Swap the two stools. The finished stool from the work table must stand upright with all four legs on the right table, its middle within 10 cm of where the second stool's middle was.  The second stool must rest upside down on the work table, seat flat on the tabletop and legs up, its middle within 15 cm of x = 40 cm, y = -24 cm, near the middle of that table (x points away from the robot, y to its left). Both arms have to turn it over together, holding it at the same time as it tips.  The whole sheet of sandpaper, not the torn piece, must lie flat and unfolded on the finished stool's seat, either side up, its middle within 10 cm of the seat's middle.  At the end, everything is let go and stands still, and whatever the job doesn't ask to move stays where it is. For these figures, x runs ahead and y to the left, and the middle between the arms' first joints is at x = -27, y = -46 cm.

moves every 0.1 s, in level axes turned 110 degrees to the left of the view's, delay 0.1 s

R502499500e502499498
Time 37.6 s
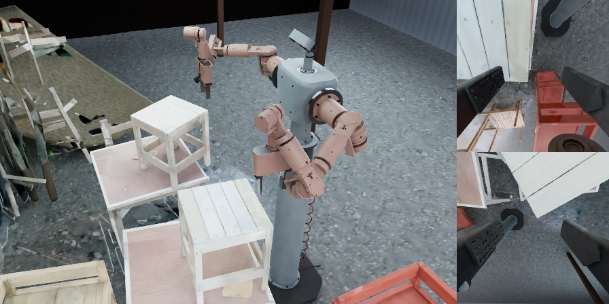C552 R608597324500600499600500499082e653562301 L393597325499600500501500400082e353566307

R511497501501502499500e508495493
R521494503503502498500e516490486
R531491504504502498500e524485478
R540489503505503498500e530481470
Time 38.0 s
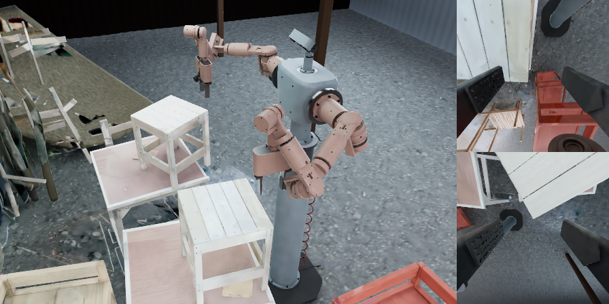C552 R612596324500600501600500500082e656559298 L393597325499600500501500400082e353566307

R549486501506505497500e534479461
R557484499507506497500e536478452
R563483495508506498500e536479442
R569484489508506498500e535482433
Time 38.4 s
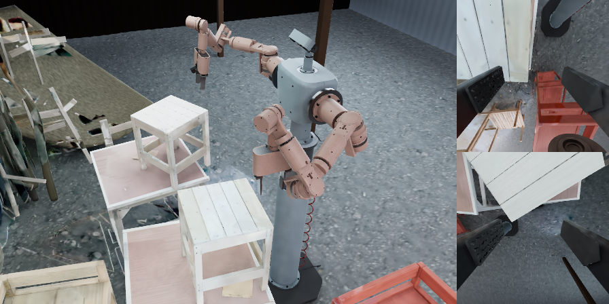C552 R630590325503599510600497498082e669552281 L393597325499600500501500400082e353566307

R573485482509507498500e531487425
R575487475510508499500e526493418
R576491467510508500500e519501412
R574497459510509501500e511510409
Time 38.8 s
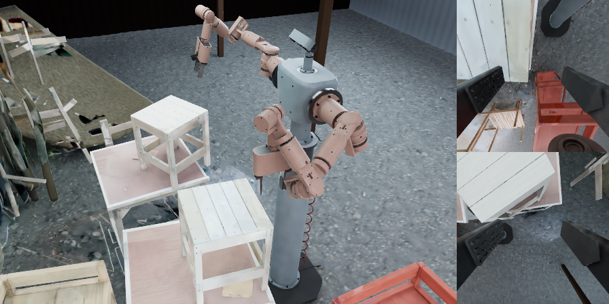C552 R659585318506597523600495493082e680548252 L393597325499600500501500400082e353566307

R570505453511509502500e502520408
R564513448512508503500e492529409
R557522443511508503500e482538413
R548531442511509504500e473545421
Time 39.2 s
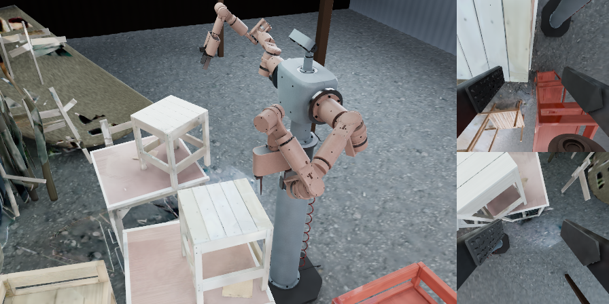C552 R685588301507592537599498485082e680556216 L393597325499600500501500400082e353566307

R538540443512508505500e465551429
R527547446512507505500e458554438
R517552451511507506500e454555450
R507555457510507506500e451553460
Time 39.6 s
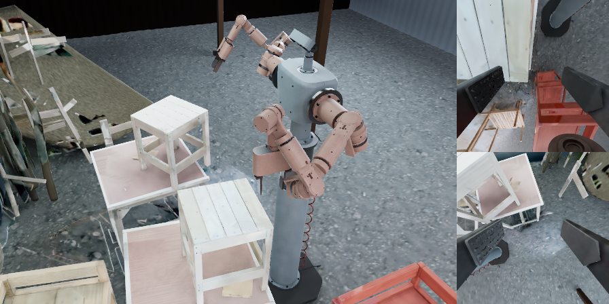C552 R699603280506585552598506479082e667575190 L393597325499600500501500400082e353566307

R499556465509506505500e450551469
R492554472509505505500e451546478
R487550479508504505500e454541485
R485544484507504505500e459534490
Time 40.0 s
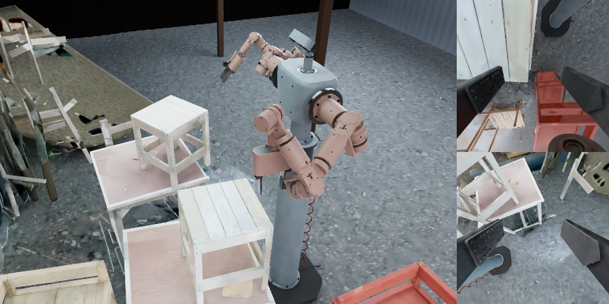C552 R699624267505578562596513476082e649593178 L393597325499600500501500400082e353566307

R486537489505503504500e466527495
R488528493504502503500e475520497
R492517496502502503500e484512499
R496508497501502502500e493505500
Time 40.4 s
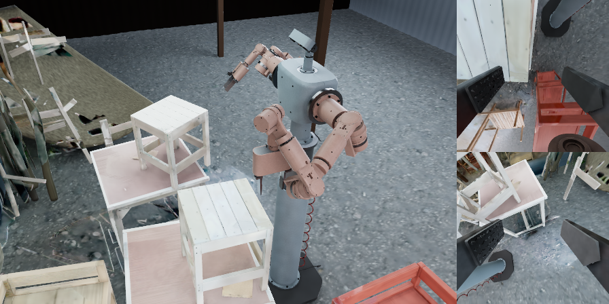C552 R695636264504574567595518475082e637603175 L393597325499600500501500400082e353566307

R498503498
R499502498
R499502499
R499502499
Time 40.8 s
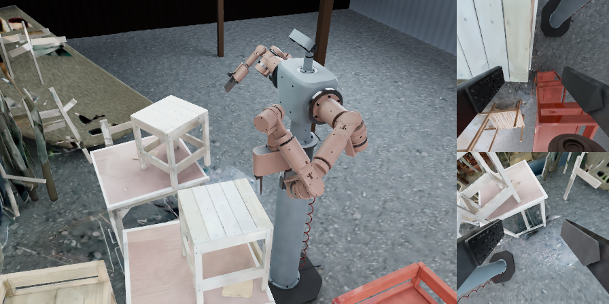C552 R694637263504573568595519474082e635604175 L393597325499600500501500400082e353566307

R499503498
R499502499
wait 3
R499503501501501502500e499502501
R497512504504503507500e495510505
R493524508509506513500e489521511
